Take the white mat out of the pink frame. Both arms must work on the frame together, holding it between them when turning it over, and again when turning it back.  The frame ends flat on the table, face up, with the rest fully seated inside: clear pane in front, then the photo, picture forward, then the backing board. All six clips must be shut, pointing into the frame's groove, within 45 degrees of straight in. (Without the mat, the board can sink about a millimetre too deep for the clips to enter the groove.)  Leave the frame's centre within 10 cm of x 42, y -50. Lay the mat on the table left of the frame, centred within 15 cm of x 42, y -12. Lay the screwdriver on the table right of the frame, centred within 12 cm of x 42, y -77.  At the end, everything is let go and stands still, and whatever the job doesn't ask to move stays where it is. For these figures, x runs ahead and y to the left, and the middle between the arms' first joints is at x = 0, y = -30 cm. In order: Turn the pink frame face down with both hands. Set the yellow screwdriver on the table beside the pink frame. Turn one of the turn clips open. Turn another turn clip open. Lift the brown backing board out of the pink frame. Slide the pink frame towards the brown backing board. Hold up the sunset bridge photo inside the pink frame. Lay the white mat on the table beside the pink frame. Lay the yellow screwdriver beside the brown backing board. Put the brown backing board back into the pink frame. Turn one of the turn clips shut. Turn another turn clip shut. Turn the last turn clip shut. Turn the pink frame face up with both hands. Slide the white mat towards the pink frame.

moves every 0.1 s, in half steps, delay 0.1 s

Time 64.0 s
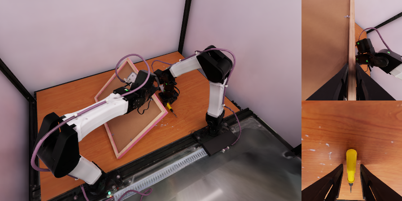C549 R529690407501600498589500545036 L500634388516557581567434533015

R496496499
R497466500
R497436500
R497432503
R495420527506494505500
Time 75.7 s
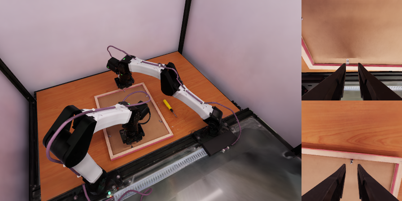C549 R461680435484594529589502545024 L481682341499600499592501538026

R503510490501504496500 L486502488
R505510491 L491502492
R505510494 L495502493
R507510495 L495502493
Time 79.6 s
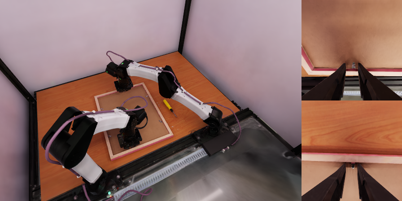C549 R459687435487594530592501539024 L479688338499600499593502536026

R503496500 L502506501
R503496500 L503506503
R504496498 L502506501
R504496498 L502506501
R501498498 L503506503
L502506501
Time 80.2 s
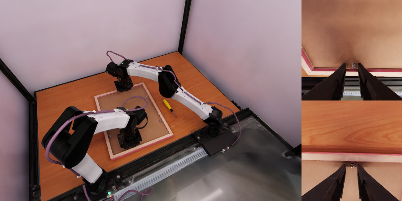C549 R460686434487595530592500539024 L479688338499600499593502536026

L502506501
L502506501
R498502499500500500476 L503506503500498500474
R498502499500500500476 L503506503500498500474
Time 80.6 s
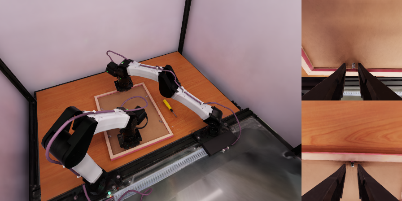C549 R460686434487595530592500539018 L479688339499600499593501536019

R498502499500500500489 L498506499499498502488
L495506496497498503494
L494506495497498503494
L494506495497498503494
R500502500500484500500 L494506495497514503494
R503502500500468500500 L494506492497530503494
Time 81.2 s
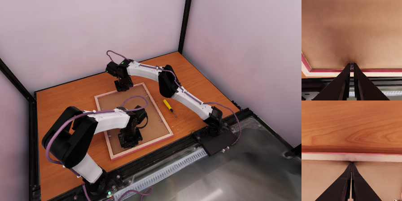C549 R460686434487594530592501539000 L480688339500600500593500537007

R501502498500452500500 L492506494497546503494
R497496497502442501500 L492506494497556503494
R491494505502440504500 L492506494497560503494
R489494507503438505500 L494506492497562503494
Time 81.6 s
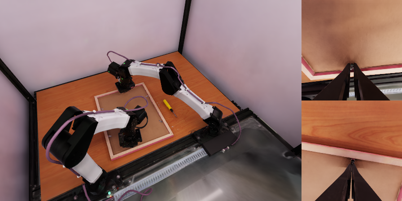C549 R461687433483595526584500555000 L479688339500600500598500520007

R489492504503436505500 L492506494497562503494
R490494499502434504500 L492506494497564503494
R490496499502434504500 L492506494497564503494
R491496498502434504500 L492506494497564503494
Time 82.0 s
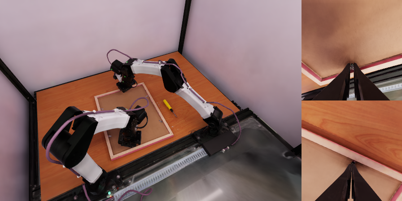C549 R460686434476595520567501575000 L479688339500600499600500493007

R495496496502434504500 L495506493497564503494
R497496495502432504500 L494506492497564503494
R497496495500432503500 L494506495497564503494
R497496495500432503500 L494506495497564503494
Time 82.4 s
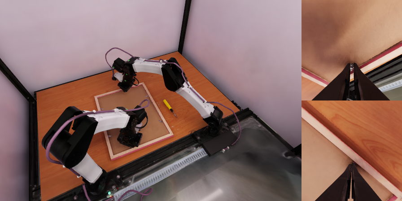C549 R460686434471595513544501590000 L479688339500600499594500466007

R497496495500434503500 L495506493497566503494
R498508490500434500500 L494506495497566503494
R504526485495448496500 L495506493497550503494
R508542481494464492500 L495506493497532503494
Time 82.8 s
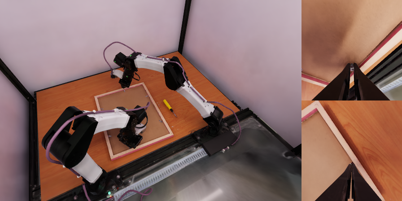C549 R458680436464593509518498598000 L479688339500600499581500442007

R512550479491478492500 L495506493497518503494
R511546481491486492500 L495506493496512502494
R509542484492490494500 L495506493496508502494
R510544485491492492500 L495506493497506503494
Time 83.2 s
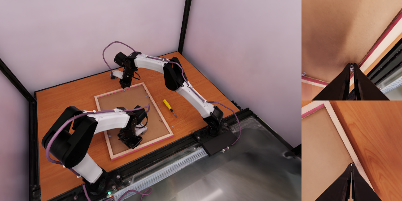C549 R458680435464593505509498600000 L479688339500600499576500435007

R510542488491494492500 L494506495497506503494
R509538489492496494500 L494506495497506503494
R508522494495498496500 L495506493497506503494
L495506493
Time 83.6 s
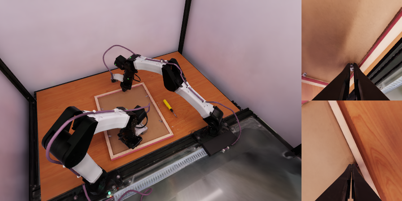C549 R459686434467594501506501600000 L479688339500600499576500435007

R502494501 L495506493
R502494501 L495506493
R502494501503500500514 L495506493
R502494501503500500512 L495506493
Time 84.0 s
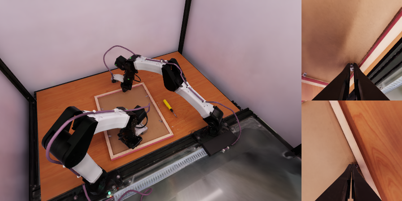C549 R459687433466594500505502600001 L479688339500600499576500435007

R502494501501500498510 L495506493
R501494508 L495506493
R501494508 L495506493
R501494508 L495506493
R501466508504506498500 L495506493
R499438507504510498500 L495506493
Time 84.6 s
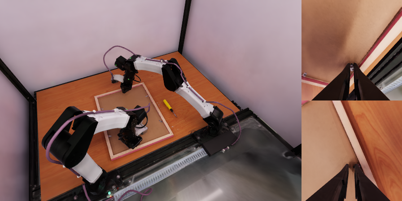C549 R459686433467594499505503600012 L479688339500600499576500435007

R495440503503524503500 L495506493
R495468496499538502500 L495506493
R505500488493548499500 L495506493
R492488494496554505500 L495506493
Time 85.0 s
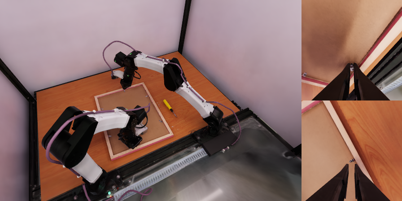C549 R461682435470595504515500599012 L479688339500600499576500435007

R478464495501554511506 L495506493
R467448499507556516506 L495506493
R469446497507556516506 L495506493
R473454498506558515500 L495506493
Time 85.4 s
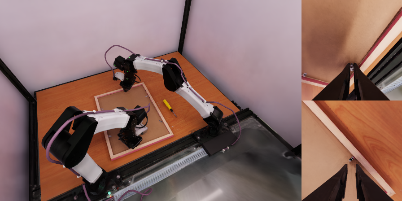C549 R463684434475596510538500593017 L479688339500600499576500435007

R476460498506558515500 L495506493
R477464499504558514500 L495506493
R478464498504558514500 L495506493
R478464498505558512500 L495506493
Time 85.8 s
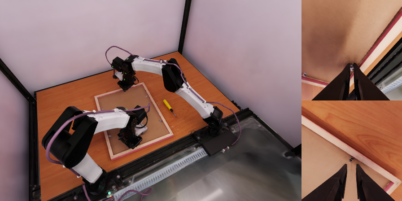C549 R462684434478596517560499580019 L479688339500600499576500435007

R478464498505558512505 L495506493
R481472497504558511505 L495506493
R488492493500558506505 L495506493
R495514491497558500500 L495506493
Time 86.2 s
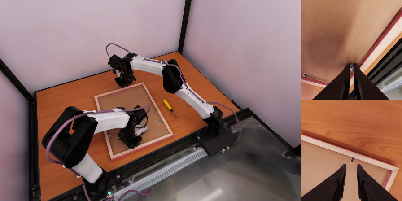C549 R460677435478594526578500563023 L479688339500600499576500435007

R500522487497544497500 L495506493
R506520484495530496500 L495506493
R511514483495516496500 L495506493
R502504488498510499500 L495506493
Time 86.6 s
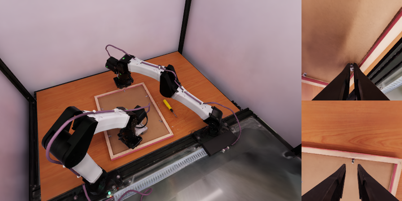C549 R460679435484594529588500547024 L479688339500600499576500435007

R496504492499506502500 L495506493
R492496494500506503500 L495506493
R490498494 L495506493
R491498495 L495506493
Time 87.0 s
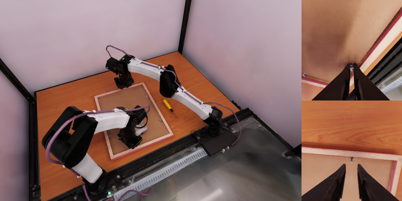C549 R460679434486595529590500544024 L479688339500600499576500435007

R497508495 L495506493
R504514495 L495506493
R506512500 L495506493
R504510501 L495506493
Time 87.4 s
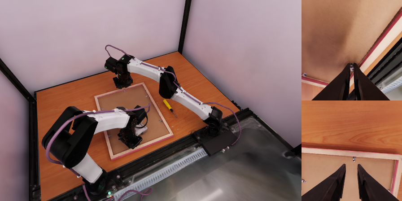C549 R459678433485594530590501543024 L479688339500600499576500435007

R503508500 L495506493
R503508500 L495506493
R503506500 L495506493
R502506501 L495506493
L495506493
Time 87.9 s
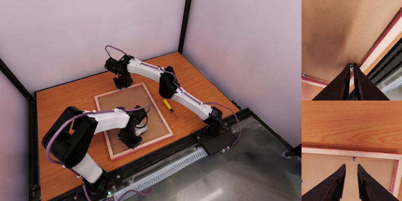C549 R459679433485594529590501543024 L479688339500600499576500435007

L495506493
R499492502 L495506493
R496480505503498505500 L495506493
R496480505503498505500 L495506493
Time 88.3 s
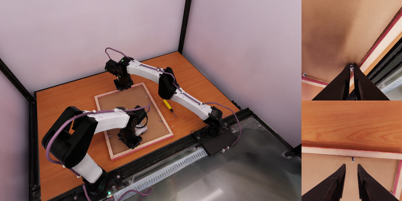C549 R460682433488595528590499543024 L479688339500600499576500435007

R496480505503500505500 L495506493
R489464507505500509500 L495506493
R485456508507500511500 L495506493
R489462507505500509500 L495506493
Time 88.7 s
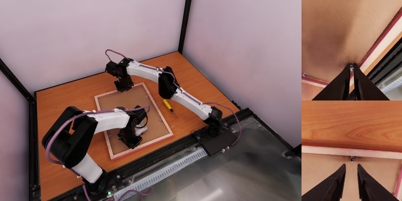C549 R461683432489595527590498543024 L479688339500600499576500435007

R492476506503500505500 L495506493
R499492502 L495506493
R503506500 L495506493
R511524496497500495500 L495506493
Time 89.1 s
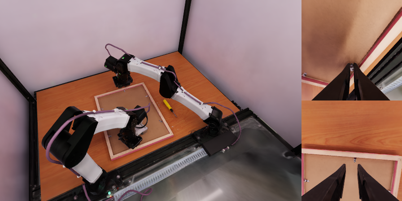C549 R458676434482593531590503543024 L479688339500600499576500435007

R514532493495500491500 L495506493
R509528495496500492500 L495506493
R496502502 L495506493
R499508502 L495506493
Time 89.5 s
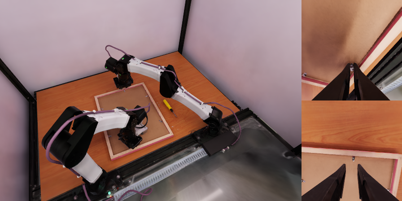C549 R459677433484594530590502543024 L479688339500600499576500435007

R508528496497500495500 L495506493
R512540502495504493500 L495506493
R513542506497506495500 L495506493
R501518514502508504500 L495506493
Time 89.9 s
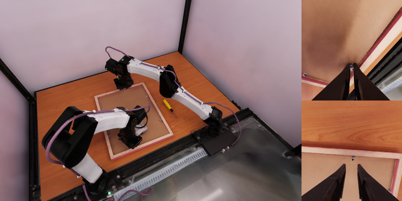C549 R460681433487595529590499543024 L479688339500600499576500435007

R498514514502510504500 L495506493
R494494516504510508500 L495506493
R488480521507510514500 L495506493
R489490517505508512500 L495506493
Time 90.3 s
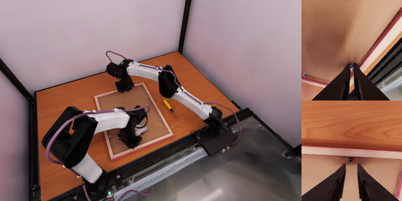C549 R462686433490596528591497542024 L479688339500600499576500435007

R491494514505506509500 L495506493
R493490512504506508500 L495506493
R494490510504506508500 L495506493
R495490509502506507500 L495506493
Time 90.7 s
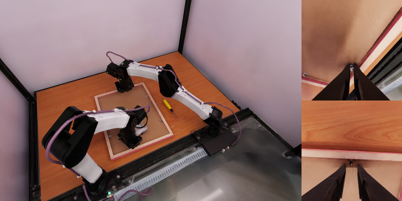C549 R461687433489595529591498541025 L479688339500600499576500435007

R496490507502506507500 L495506493
R496490507500506506500 L495506493
R496490507500506506500 L495506493
R498490506500504506500 L495506493
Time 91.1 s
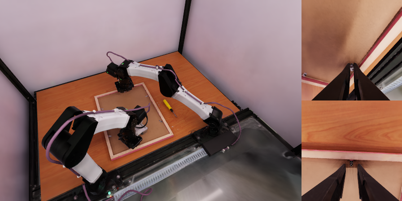C549 R461687434488595529591499541025 L479688339500600499576500435007

R498490506 L495506493
R497492503 L495506493
R497494500 L495506493
R497496500 L495506493
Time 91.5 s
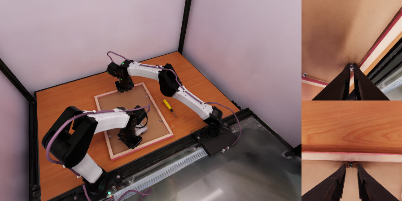C549 R461687435487595530592500539025 L479688339500600499576500435007

R498496499 L495506493
R498496499 L495506493
R500496497500500500476 L495506493
R500496497500500500476 L495506493
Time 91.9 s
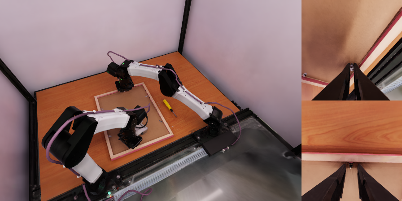C549 R461687435487594530592500539019 L479688339500600499576500435007

R500496497500500500487 L495506493
R503496497500500500494 L495506493
R501496498500500500494 L495506493
R503496497500500500494 L495506493
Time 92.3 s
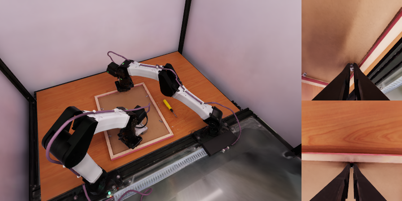C549 R460687435486594530592501539007 L479688339500600499576500435007

R503496497500484500494 L495506493
R503496497501468498494 L495506493
R503496497500452497494 L495506493
R500496497498442499494 L495506493
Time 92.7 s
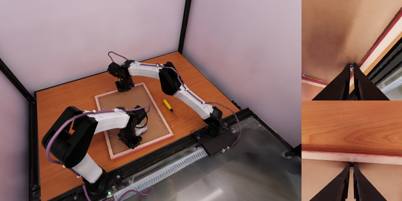C549 R461687435484594530590501544007 L479688339500600499576500435007

R501496496500438497494 L495506493
R501496496500434497494 L495506493
R500496497500434497494 L495506493
R500496497500434497494 L495506493
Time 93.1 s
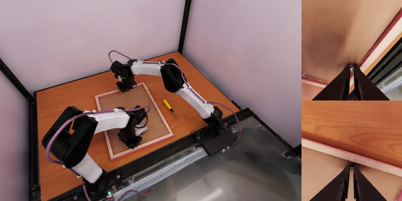C549 R461687435477594525576501565007 L479688339500600499576500435007

R501496496498432499494 L495506493
R501496496498432499494 L495506493
R501496496500432500494 L494506492
R501496496500434500494 L494506492
